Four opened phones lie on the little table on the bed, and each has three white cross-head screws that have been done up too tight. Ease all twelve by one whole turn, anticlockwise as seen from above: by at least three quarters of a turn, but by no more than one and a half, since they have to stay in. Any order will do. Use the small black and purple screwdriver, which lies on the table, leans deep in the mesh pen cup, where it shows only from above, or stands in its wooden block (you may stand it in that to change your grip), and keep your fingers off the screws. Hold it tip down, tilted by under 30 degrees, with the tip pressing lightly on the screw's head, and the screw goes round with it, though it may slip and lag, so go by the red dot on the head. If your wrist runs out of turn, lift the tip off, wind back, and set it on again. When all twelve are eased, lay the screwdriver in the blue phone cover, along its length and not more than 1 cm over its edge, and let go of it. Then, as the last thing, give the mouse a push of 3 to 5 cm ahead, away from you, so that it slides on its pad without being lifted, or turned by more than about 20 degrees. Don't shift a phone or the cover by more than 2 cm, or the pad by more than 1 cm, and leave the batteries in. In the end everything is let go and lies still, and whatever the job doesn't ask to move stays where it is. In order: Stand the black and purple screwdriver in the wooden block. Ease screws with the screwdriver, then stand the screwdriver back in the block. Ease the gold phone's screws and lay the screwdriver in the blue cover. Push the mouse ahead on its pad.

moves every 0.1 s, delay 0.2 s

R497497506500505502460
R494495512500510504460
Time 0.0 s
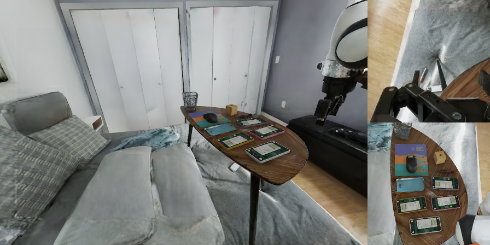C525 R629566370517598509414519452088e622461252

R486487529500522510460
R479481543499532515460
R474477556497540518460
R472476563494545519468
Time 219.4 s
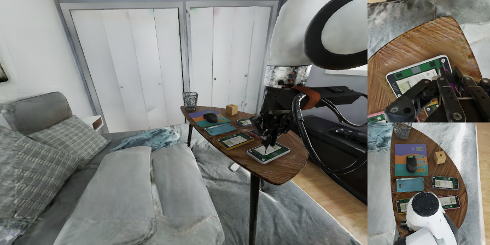C525 R562569342500600501401500490018e638462257

R497499502
R498499501
hold
hold
hold
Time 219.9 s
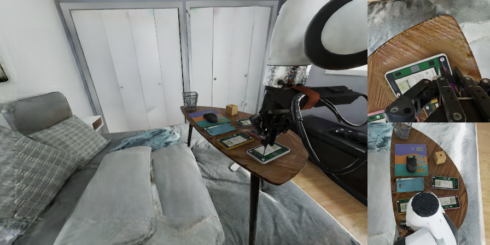C525 R562568343500600502401500490018e637462258

R500502499499500500490e499499503
R501505498498500499490e497498505
R501506498e496497505
R501505498e497498504
R501503499
R501502499
R501502499
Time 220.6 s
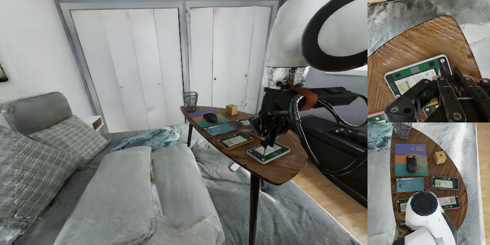C525 R562569343500600501401500490018e637462258

R501502499
R501502499
R501502499
R501502499
R501502499
R501502499
R500499500e501500500
R499493502501500502490e503502496
R498490503502500502490e505503494
R498490504502500502490e505503494
R499490504502500502490
R499491503
R500492503
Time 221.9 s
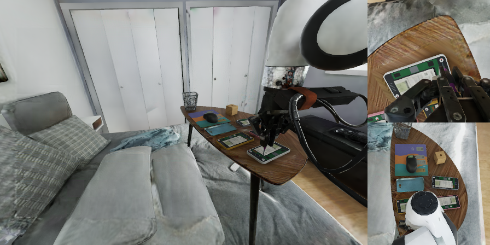C525 R561569343500600501400500490018e637462258

R500492503
R500492503
R501493502
R502495501
R502497500
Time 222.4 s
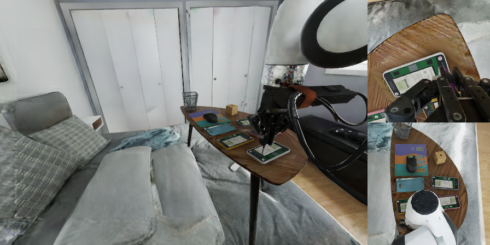C525 R561568344499600501400499490018e637462258

R502499499
R503501498
R503502498
R503502498
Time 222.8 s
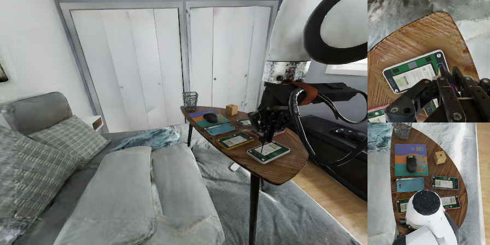C525 R561566344498600502400498491018e638462257

R502502499
R502501499
hold
hold
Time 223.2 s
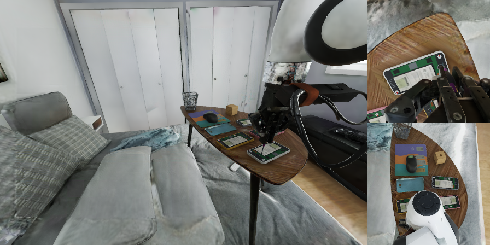C525 R561567344498600502401498490018e638462257

hold
R501501500e499500500
R502504498499500498490e498499502
R503506497e498498503
R502505498e498498503
R501504499
R501502500
hold
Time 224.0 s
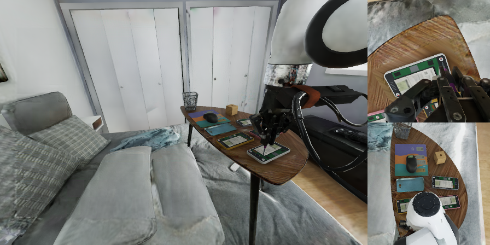C525 R562568343499600501401499490018e638462257

hold
R500502500e497498504
R501505500499500498490e495497506
R501506499e494496507
R500506499e494496507
R500504500
R499503501
R499502501
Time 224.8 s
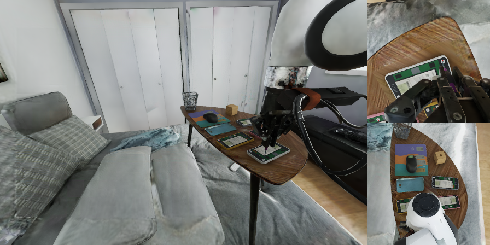C525 R562569342500600500401500490018e638462257

R499502501
R499502501
R499502501
R499502501
R499502501
R499502501
R499502501499500499490e496498505
R499502500499498499490e496498505
R499502500499496499490e497498504
R499502500499493499490e497498504
R499502500499490499490e498498503
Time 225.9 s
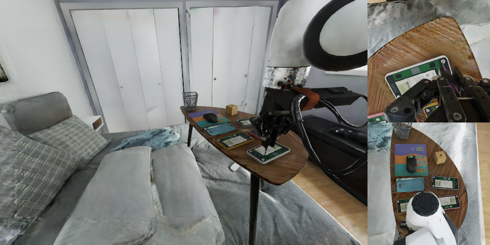C525 R562569342500600500401500489018e637462258

R499502500499488500490e498499503
R499502500499485500490e498499502
R499502500499483500490e498499502
R500502500499481500490e498499502
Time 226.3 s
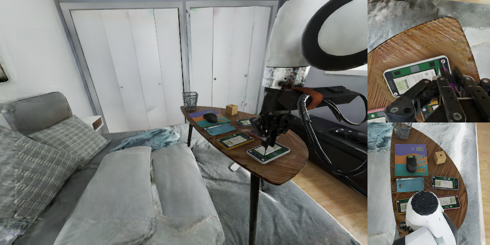C525 R562569342501600500402501479018e637462258

R500502500499479500490e498499502
R500502500499476500490e498499502
R499502500499474500490e498499502
R499502500499473500490e498499502
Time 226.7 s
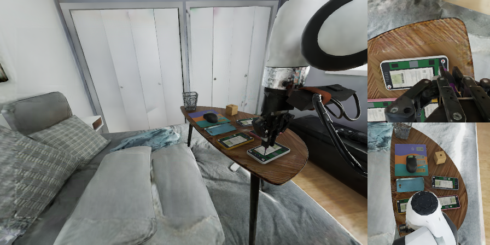C525 R562569343501600500408501460018e637462258

R499502499499471500490e498499502
R499502499499470500490e498499502
R499502499499468500490e498499502
R499502499499467500490e498499502
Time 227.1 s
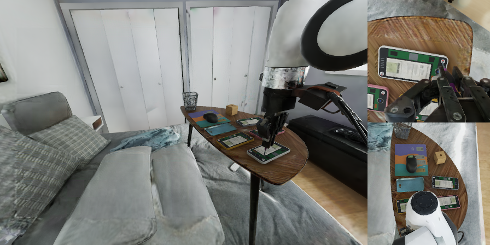C525 R563569343501600500423501436018e637462259

R499502499499466500490e498499502
R499502499499465500490e498499502
R499502499499464500490e498499502
R499502499499463500490e498499501
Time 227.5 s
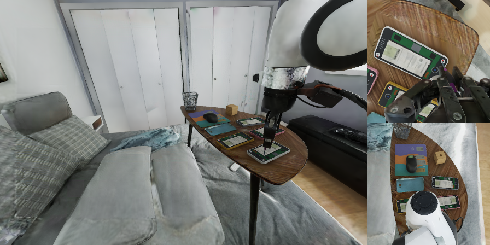C525 R563569343501600501448501415018e637462259

R499502499499462500490e499499501
R499502499499461500490e499499501
R499502499499461500490e499499501
R499502499499460500490e499499501
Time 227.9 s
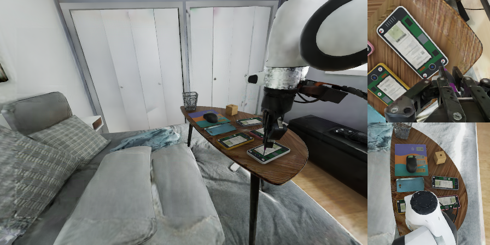C525 R563569343501600501483501401018e637462259

R499502499499460500490e499499501
R500502498498460500490e499500501
R500502498498460500490e499500501
R500502498498460500490e499500500
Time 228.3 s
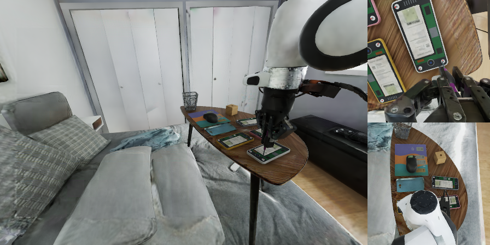C525 R562569344501600501523501403018e636461259

R500502498498461500490e499500500
R500502498498461500490e499500500
R500502498498461500490e499500500
R500502498498462500490e499500500
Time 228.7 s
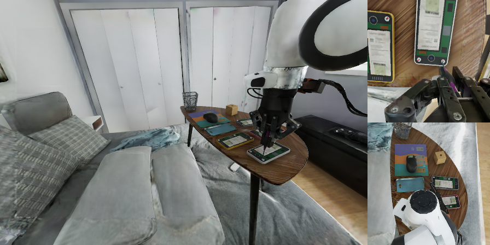C525 R562569344501600501559500419018e636461259

R500502498498462500490e499500500
R500502497498463500490e500500500
R500502497498464500490e500500499
R500502497498465500490e500500499
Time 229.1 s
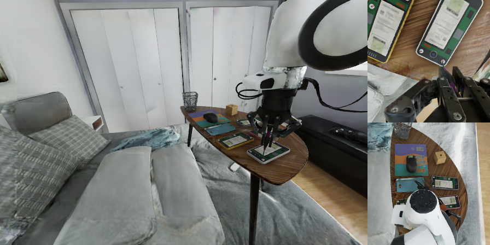C525 R562569344501600501585500447018e636461259

R500502497498466500490e500500499
R500502497498467500490e500500499
R500502497498469500490e500500499
R500502497498470500490e500500499
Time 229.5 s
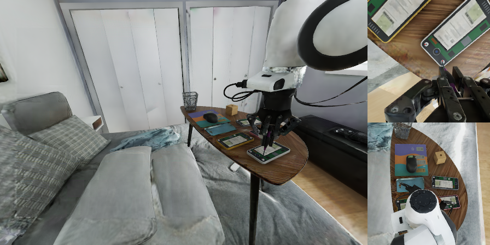C525 R562569344501600501598499479018e636461260

R500502497498472500490e500500499
R500502497498473500490e500500499
R501502497498475500490e500500499
R501502497498477500490e500500499
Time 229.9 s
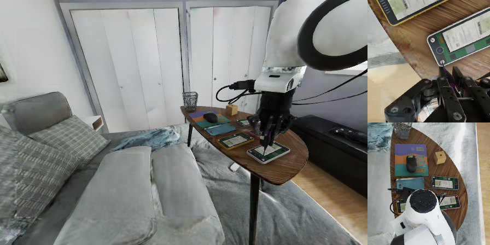C525 R562569344501600501600499507018e636461260

R501502497498479500490e500500499
R501502497498481500490e500500499
R501502497498484500490e500500499
R501502497498486500490e500500499
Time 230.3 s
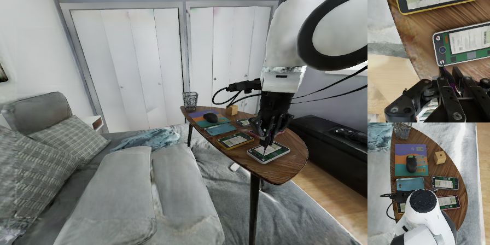C525 R562569344501600501596499528018e636461260

R501502497498488500490e500500499
R501502497498491500490e500500499
R501502497498494500490e500500499
R501502497498496500490e500500499
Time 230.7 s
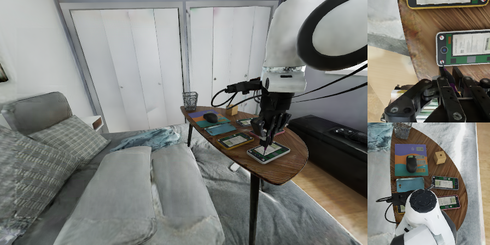C525 R561569344501600501592499540018e636461260

R501502497498497500490
R501502497
R501502497
R501502497
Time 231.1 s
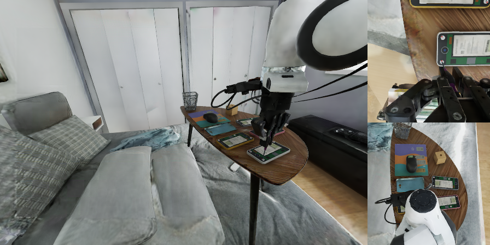C525 R561569344501600501591499542018e636461260

R501502497
R501502497
R501502497
R501502497
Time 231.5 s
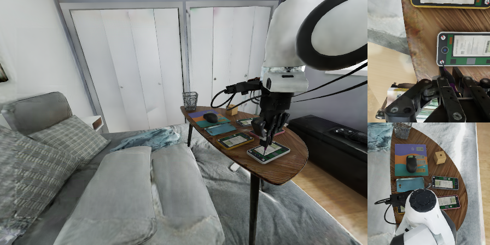C525 R561569344501600500590499544018e636461260

R501490497
R501478497
R500473498e521507499
R497469501501501503490e526508501
R495475503502525503490
R494481504503549503490
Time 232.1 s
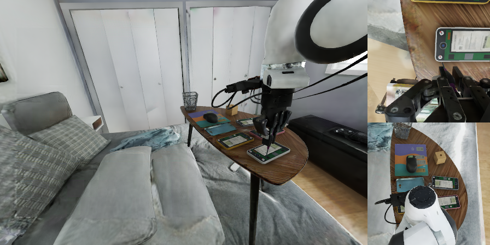C525 R563566343503600497590498544018e636461260

R494487505504568502490
R494489505503576501490
R493491507503580501490
R491491509503582502490
